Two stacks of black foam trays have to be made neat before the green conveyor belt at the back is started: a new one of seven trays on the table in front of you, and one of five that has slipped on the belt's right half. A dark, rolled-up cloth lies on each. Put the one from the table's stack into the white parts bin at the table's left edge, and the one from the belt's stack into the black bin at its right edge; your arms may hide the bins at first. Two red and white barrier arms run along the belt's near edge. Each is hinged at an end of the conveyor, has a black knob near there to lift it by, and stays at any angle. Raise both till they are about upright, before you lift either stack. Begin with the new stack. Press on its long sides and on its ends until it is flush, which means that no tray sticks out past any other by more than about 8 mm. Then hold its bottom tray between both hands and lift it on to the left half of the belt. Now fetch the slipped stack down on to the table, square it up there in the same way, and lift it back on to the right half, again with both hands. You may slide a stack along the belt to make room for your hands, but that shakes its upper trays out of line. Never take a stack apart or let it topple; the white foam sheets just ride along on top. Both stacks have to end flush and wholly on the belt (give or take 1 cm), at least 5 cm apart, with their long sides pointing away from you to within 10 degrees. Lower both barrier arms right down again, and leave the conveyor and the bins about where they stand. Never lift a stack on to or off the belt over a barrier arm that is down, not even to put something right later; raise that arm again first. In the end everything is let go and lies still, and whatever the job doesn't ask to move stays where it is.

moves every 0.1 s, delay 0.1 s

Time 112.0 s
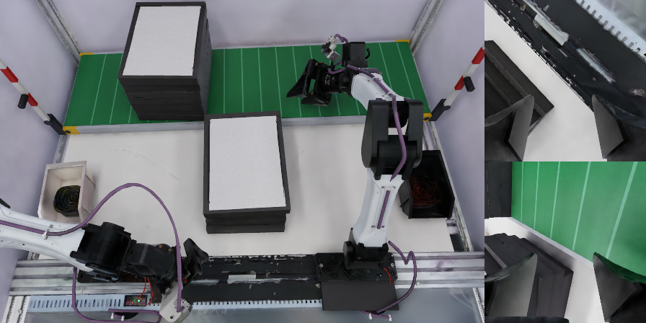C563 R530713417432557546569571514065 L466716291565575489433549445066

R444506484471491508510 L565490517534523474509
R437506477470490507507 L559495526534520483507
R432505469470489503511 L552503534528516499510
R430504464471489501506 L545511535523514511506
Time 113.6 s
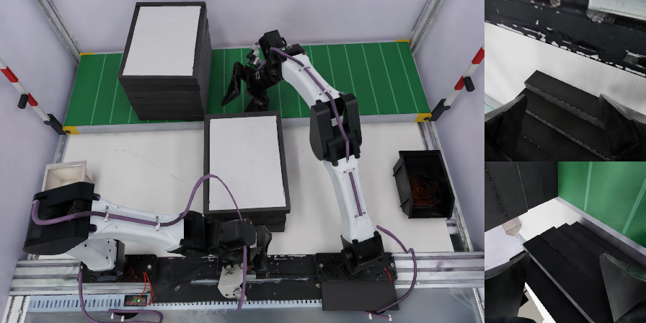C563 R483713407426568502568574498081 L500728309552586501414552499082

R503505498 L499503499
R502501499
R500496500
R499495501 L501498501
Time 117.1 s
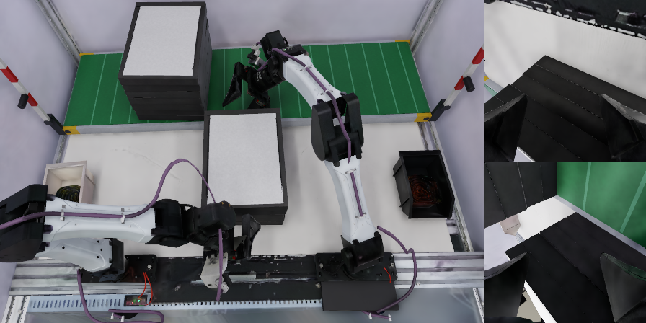C563 R484713407426567503567574500082 L493718313557582499418557501082

R500511496495501499500 L485519500500499507500
R501510497496501499500 L488514500500499505500
R501508497497501499500 L494507500
R500505498 L498502501
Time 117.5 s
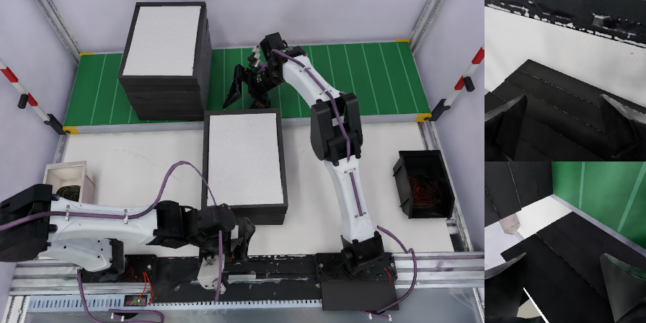C563 R484715406426568501568574497082 L489722312551586499414551500082

hold
hold
hold
hold
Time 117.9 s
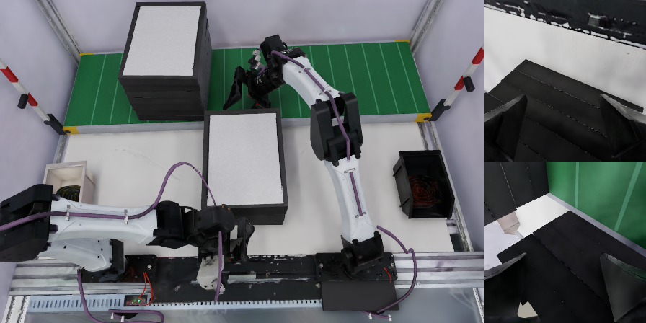C563 R484716405427568500568573496082 L488723313551586499414551500082

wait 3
L502499500
L502499500
R514488514509500504493 L487496494494479496494
R528477528518501507493 L472494488488458493494
R542468531521504507488 L463491481483448489489
R551455530523506505493 L464486478481447485493
R549440518524508502489 L463490485479447485489
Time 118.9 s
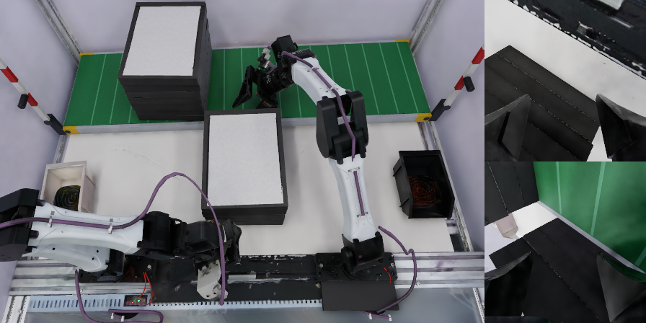C563 R493718410425566506566575496072 L482722308555583508422554470072

R543431509525508500493 L460497490478448486493
R541433496522508497489 L461500495478449486489
R541441490520510494493 L463500499478449486493
R543453482518511492489 L468497506479450485489
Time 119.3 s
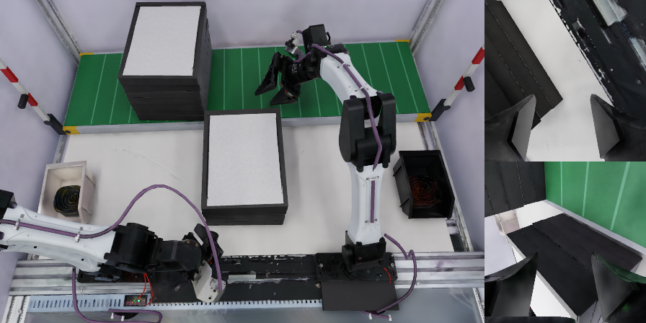C563 R507703411426563523565576501060 L472720305561577518454553429060

R547461477516512490493 L471496511481450484494
R548467472517512489488 L473495517484450482489
R546471470519511488493 L475494520486450481493
R542481465520509486488 L477493526489451480489
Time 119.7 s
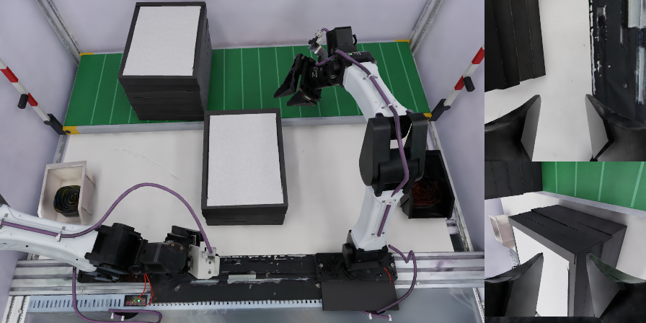C563 R518695403433565535569572499050 L465718307562572531495543410050

R540488464520507484493 L479492530491451479493
R536499464520506482494 L479494534492451478495
R533508464520505480500 L479496538493450477500
R528519462519505478500 L481500539493452476500
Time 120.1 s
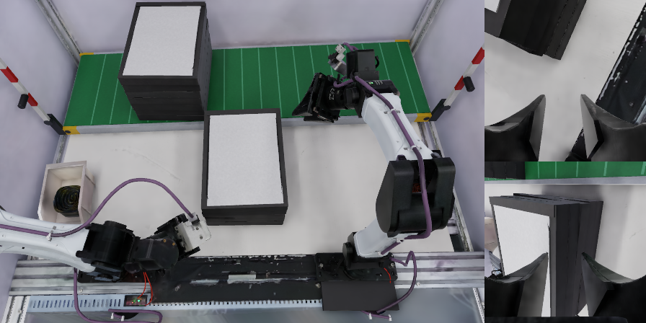C563 R529693388443567547577564502039 L459716314557565550543528414039

R524525462518504476500 L484503538493454475500
R516531463518504476500 L492505536491459475500
R509534464517504476500 L502503534490464473500
R501538464517503478500 L513503534489471474500
